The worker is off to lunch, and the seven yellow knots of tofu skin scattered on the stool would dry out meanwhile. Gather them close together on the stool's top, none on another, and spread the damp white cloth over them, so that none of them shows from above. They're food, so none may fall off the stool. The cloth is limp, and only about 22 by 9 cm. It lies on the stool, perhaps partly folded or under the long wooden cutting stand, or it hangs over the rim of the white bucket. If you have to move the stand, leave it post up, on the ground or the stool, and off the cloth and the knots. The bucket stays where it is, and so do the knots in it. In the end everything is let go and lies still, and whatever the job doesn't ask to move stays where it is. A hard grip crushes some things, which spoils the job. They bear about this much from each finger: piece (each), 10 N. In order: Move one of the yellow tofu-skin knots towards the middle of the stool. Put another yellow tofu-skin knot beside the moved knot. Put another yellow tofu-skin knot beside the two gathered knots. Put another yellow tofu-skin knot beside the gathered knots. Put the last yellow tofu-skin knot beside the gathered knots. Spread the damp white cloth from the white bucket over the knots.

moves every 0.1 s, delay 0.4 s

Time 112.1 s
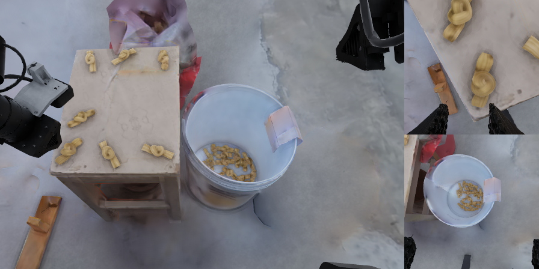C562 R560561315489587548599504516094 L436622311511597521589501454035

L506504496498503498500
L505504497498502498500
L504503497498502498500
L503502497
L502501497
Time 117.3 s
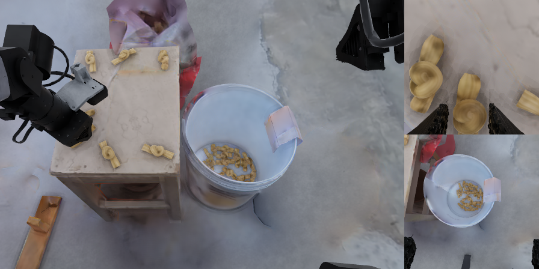C562 R560561315489587548599504516094 L446632321516597518580498440035

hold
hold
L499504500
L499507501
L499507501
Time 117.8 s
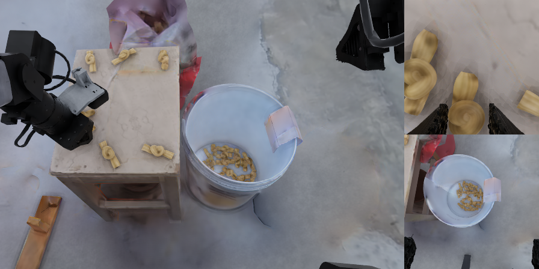C562 R560561315489587548599504516094 L446634320516597517580498440035

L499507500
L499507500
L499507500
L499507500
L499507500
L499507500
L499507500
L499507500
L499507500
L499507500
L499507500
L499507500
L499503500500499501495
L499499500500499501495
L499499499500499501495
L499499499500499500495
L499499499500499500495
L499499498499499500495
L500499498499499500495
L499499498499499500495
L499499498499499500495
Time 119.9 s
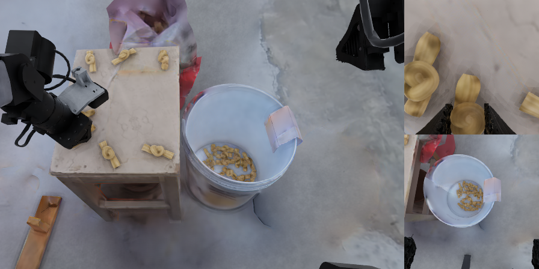C562 R560561315489587548599504516094 L446634321515597518580499440025

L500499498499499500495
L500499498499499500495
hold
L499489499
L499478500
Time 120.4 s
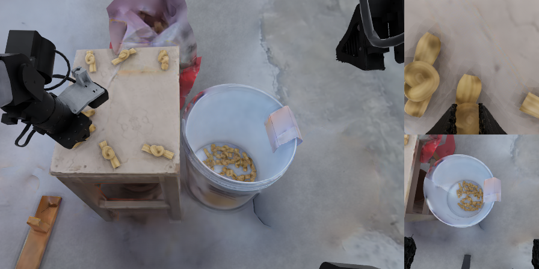C562 R560561315489587548599504516094 L446634321515597518580499440018

L500460500
L499442502
L499447505504500501500
L500462502504500501500
L500481497
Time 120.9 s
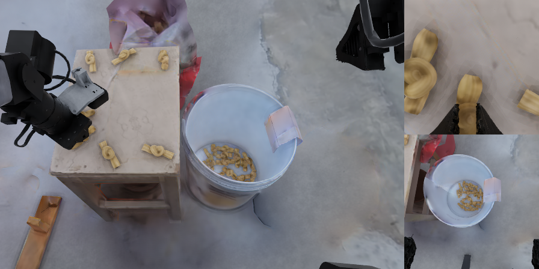C562 R560561315489587548599504516094 L446634320516597516580497440014

L500489497
L500489500
L500488502
L500488503
L500488505
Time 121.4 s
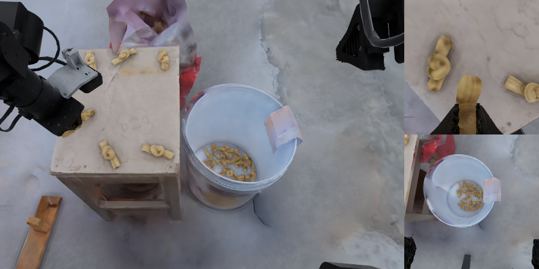C562 R560561315489587548599504516094 L446623321515597517580498440014

L500491505
L500495503
hold
hold
hold
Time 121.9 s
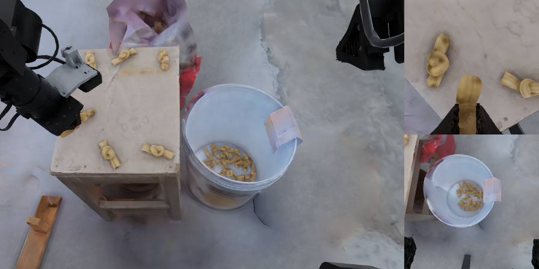C562 R560561315489587548599504516094 L446620321515597518580498440014

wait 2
L504499509500491500500
L509497518500483500500
L512496525500476500500
L511502526498473499500
L510511525495470499500
L510516525494469499500
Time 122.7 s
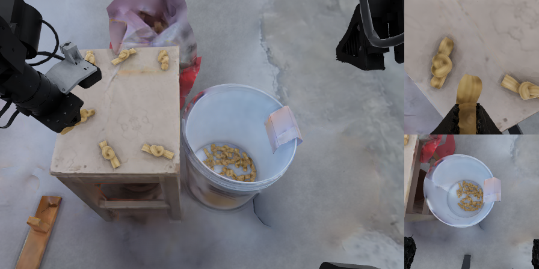C562 R560561315489587548599504516094 L447618323514597521583500445014

L511517526495468500500
L511518525496468500500
L507525522496470500500
L504532518496473501500
L500539511495481501500
